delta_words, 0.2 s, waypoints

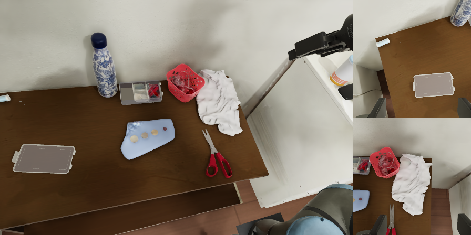R 350 317 394, -13 88 45, 96 0 28, 87. L -396 376 252, 0 93 37, 100 2 -7, 87. Camera 749, 12 84 52, 99 -15 0

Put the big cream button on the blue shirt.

L left 29 up 45 near 50 tipaway 4 ccw 13 open 1
